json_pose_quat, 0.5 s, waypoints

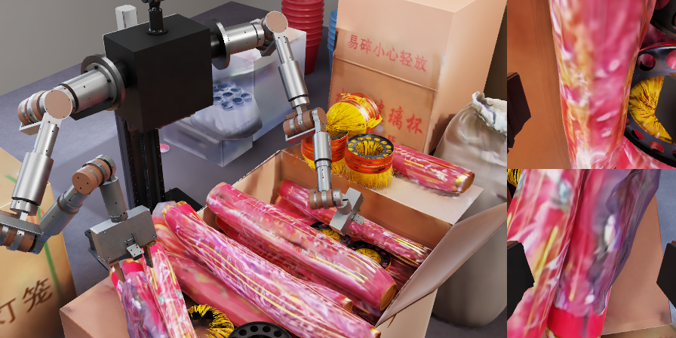R 468 -465 929, 28 0 -96, -7 -100 -2, 72. L 504 369 656, -24 60 -76, 11 -77 -63, 72. Camera 1494 -998 1998, -61 56 -56, 67 74 0
{"right": {"position": [0.468, -0.465, 0.929], "rotation": [0.005, -0.990, 0.035, -0.139], "gripper": 0.072}, "left": {"position": [0.504, 0.369, 0.656], "rotation": [0.330, -0.935, -0.090, 0.094], "gripper": 0.072}}

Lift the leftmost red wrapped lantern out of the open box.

{"right": {"rotation": [0.004, -0.990, 0.036, -0.139]}, "left": {"position": [0.482, 0.401, 0.614], "rotation": [0.332, -0.934, -0.090, 0.099]}}
